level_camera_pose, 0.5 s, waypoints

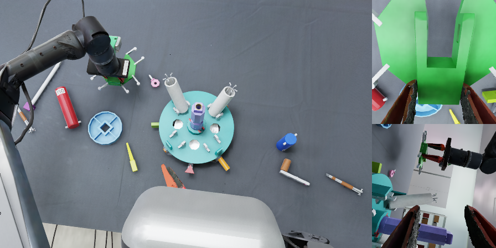R -41 843 109, -46 6 88, -20 -98 -4, 41. L -206 903 381, 1 100 0, 99 -1 -12, 38. Camera 1027, 0 96 26, 100 0 0
R490711277454506588480402496041 L448726345501600500599499488038

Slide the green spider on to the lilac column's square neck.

R490711277454506588480402496042 L460683326503600500599497489024
